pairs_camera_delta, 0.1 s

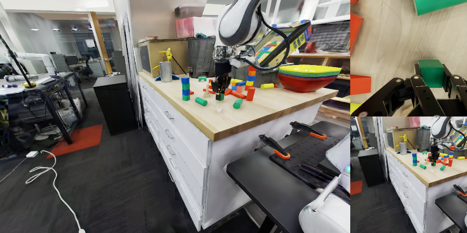R 223 -100 630, 6 88 47, -76 35 -55, 30. Camera 249, -6 -88 -47

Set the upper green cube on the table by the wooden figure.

position x=-3 y=-1 z=+7 rotation rx=+0.1 ry=-0.8 rz=-0.4 grip=-11
